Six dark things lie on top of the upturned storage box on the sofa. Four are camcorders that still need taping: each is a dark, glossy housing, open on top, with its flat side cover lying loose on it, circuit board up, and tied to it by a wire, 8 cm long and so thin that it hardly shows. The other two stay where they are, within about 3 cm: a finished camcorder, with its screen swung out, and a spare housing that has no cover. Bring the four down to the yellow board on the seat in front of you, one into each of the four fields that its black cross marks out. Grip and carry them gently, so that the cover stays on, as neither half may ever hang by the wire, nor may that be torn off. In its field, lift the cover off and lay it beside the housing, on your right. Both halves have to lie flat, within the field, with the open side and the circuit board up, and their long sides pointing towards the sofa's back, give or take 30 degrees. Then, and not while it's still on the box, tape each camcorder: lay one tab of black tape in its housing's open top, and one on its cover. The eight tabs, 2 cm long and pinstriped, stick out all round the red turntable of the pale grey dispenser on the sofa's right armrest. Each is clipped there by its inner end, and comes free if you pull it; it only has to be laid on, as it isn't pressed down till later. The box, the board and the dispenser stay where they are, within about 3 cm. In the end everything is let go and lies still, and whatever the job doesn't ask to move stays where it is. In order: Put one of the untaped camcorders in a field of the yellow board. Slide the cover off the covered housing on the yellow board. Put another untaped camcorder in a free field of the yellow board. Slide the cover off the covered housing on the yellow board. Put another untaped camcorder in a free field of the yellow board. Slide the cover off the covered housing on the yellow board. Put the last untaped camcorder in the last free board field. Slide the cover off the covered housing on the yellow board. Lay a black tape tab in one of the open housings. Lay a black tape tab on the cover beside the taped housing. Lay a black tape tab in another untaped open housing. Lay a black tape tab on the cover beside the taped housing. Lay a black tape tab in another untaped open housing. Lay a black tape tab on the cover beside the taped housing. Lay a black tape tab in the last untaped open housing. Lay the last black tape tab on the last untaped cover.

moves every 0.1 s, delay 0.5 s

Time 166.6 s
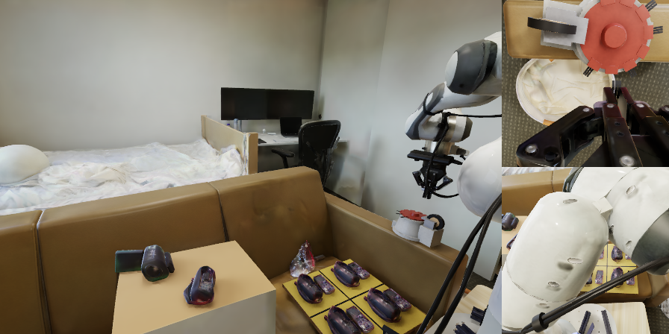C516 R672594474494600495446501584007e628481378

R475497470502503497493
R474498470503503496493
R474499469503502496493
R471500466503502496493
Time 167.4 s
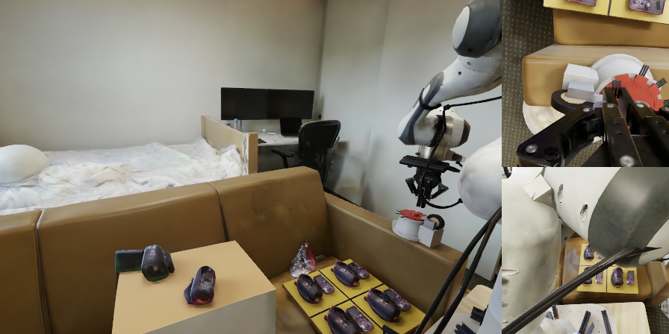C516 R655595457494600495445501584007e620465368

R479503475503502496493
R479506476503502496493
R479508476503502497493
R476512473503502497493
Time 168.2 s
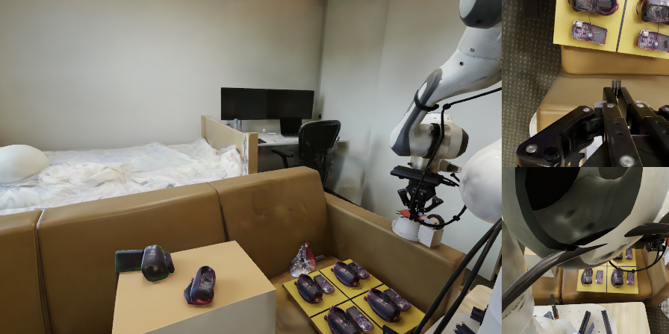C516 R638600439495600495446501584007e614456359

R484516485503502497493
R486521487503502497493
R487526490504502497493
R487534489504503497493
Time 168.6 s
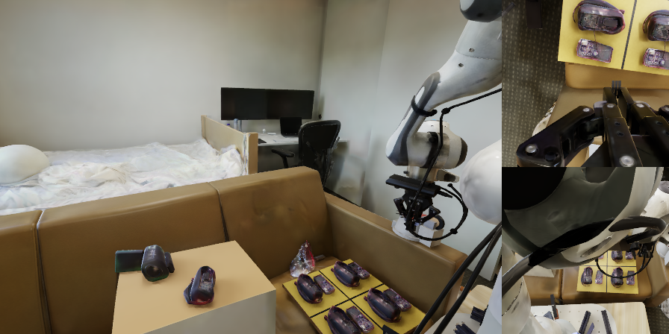C516 R631606431496600495445502584007e612455358

R490530493503502497493
R491536496503502498493
R493540500503502498493
R494546500503502498493
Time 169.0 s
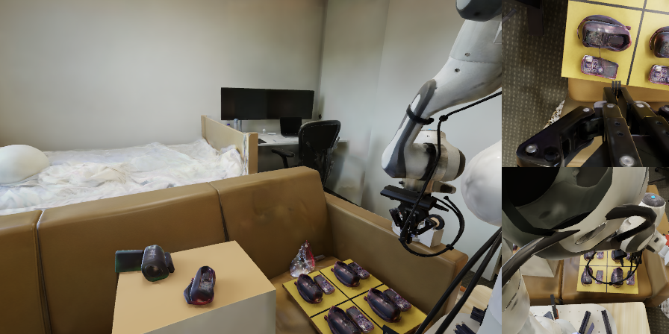C516 R625611423497600496445501584007e610455359

R496539502503502498493
R497542505503502498493
R499545508503502498493
R500550510503502498493
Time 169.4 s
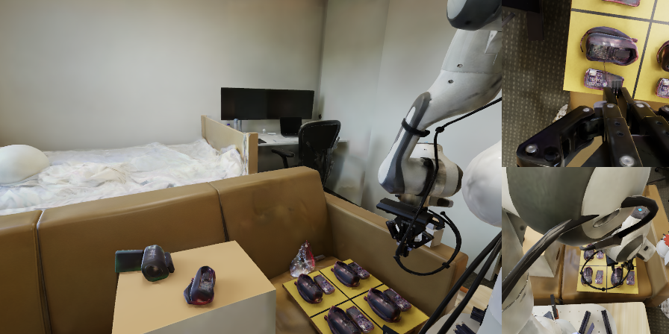C516 R620620418497600497445501584007e610459364

R501543512503503498493
R502546513503503498493
R503548514503502498493
R503549515503502498493
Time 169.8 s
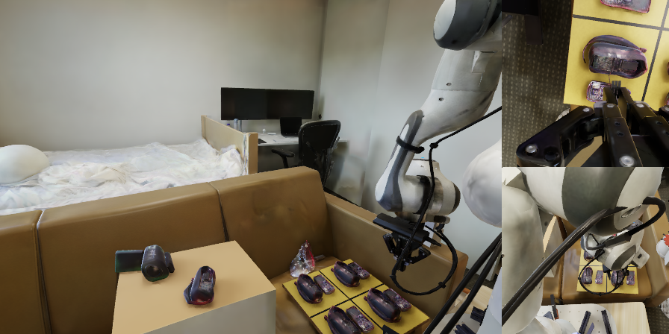C516 R618631415497600497445501584007e611466372

R504545515503502498493
R504541514503502498493
R504536514503502498493
R504531514503502498493
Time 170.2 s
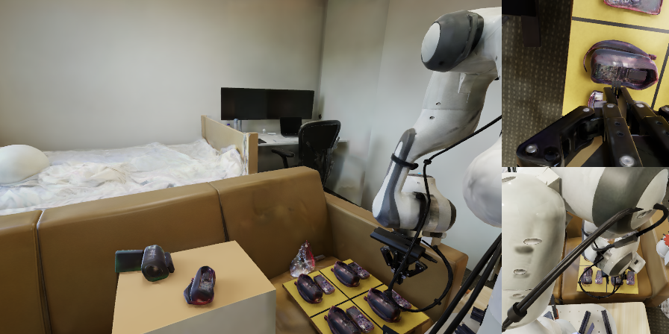C516 R618642414498600497446501584007e612475379

R504527513503502498493
R504523513503502498493
R504518512503502498493
R504516512503502498493
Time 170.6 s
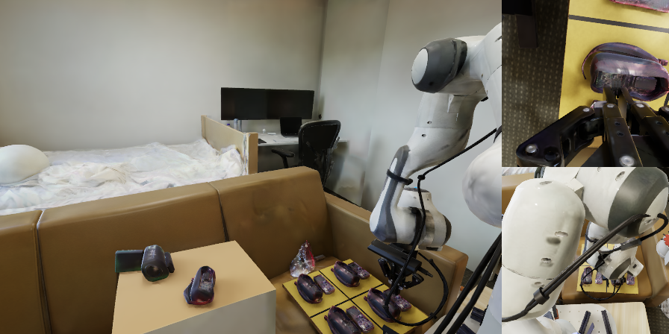C516 R617653414498600497446501584007e613484385

R504516511503502498493
R504517511503502498493
R504517510503502498493
R504515510503502498493
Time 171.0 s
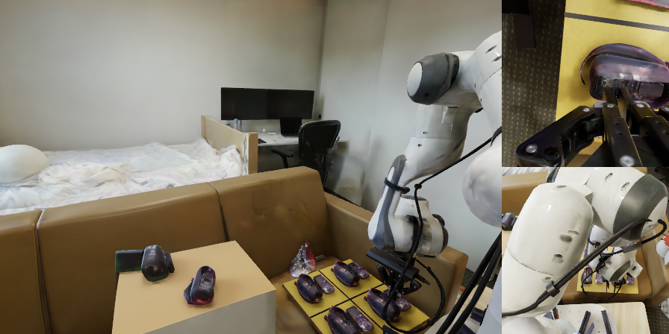C516 R617658415498600497445501584007e614489388

R504512510503502498493
R504510510503502498493
R504508510503502498493
R504507510503502498493
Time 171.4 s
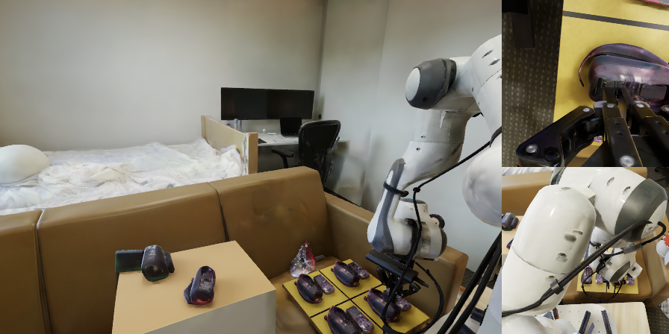C516 R617660415498600497445501584007e614492389

R504507508502502498493
R504505505
R504503502
R503501500
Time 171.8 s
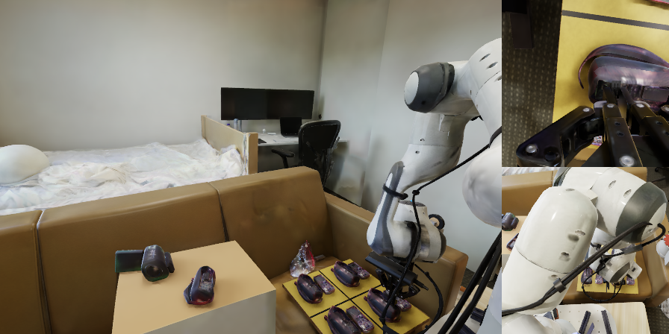C516 R617662416498600498446501584007e614494390

hold
hold
hold
hold
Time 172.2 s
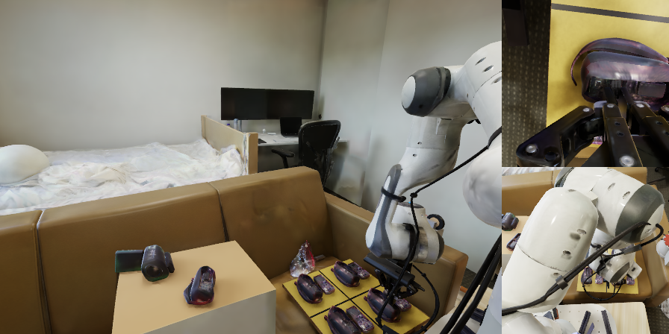C516 R618664418500600500447500585007e613495390

R499498500
hold
hold
hold
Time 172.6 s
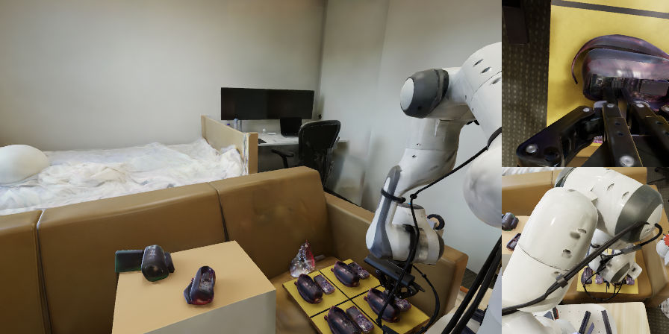C516 R619664418500600500447500585007e613496390

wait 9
R499499498
R499500498
R499500498500500500517
R499499498500500500517
R499499498500500500517
R499499499500500500508
R500491500
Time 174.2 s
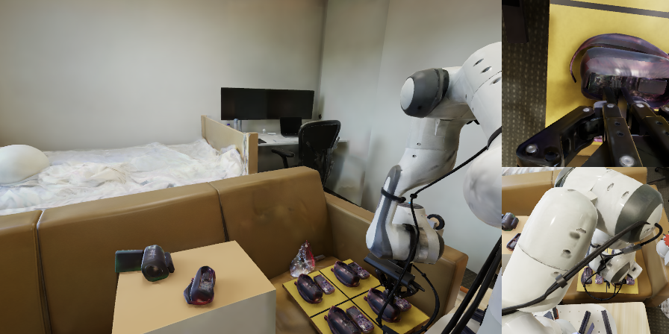C516 R619664418500600500447500585007e613496390

R500483500
R502464503
R503448506499502501500
R508435513498504501500
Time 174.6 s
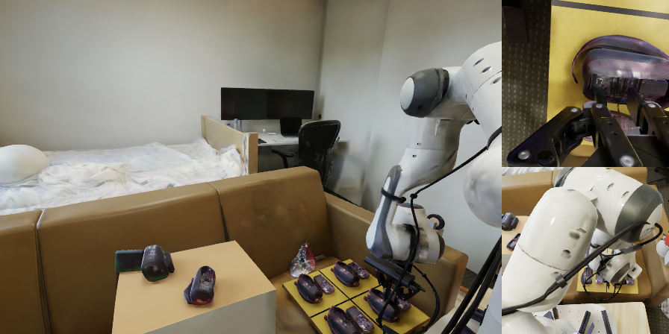C516 R618664418500600500447500585025e613495390

R513427520498507501500
R518425526498509501500
R522427529498510501500
R524431532498511502500
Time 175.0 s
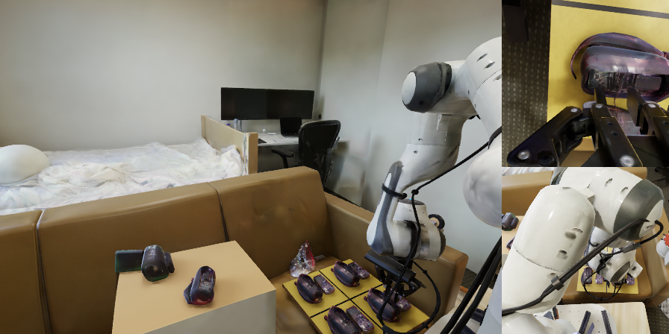C516 R619657419500600501448500585025e612489387

R524436536498512502500
R526442543498512502500
R527447549498512502500
R528454555498511503500
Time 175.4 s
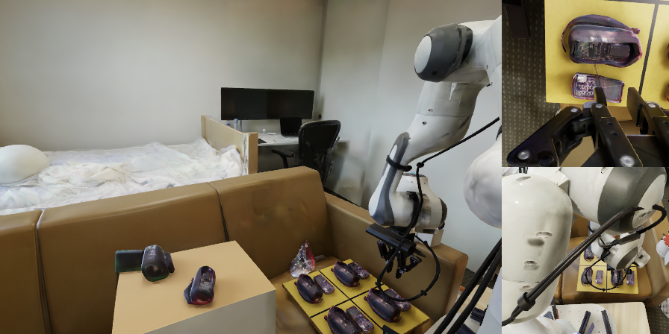C516 R623634428500600499454501589025e611472377

R530460559499511503500
R528471558499510503500
R526481554499508502500
R522491549499507502500
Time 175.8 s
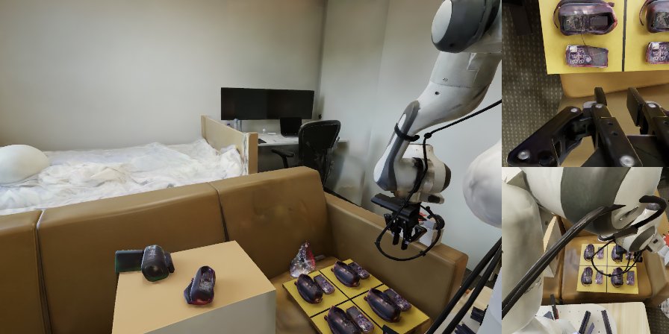C516 R630617438499600497463502593025e611464370

R515502538499505502500
R513512534499503503500
R512518531499502503500
R511519529499502503500
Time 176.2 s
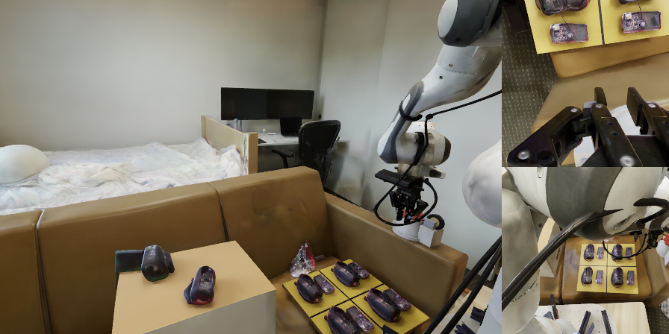C516 R638603452498600497472503596025e612463368

R508522524
R504523519
R502523515
R501520512
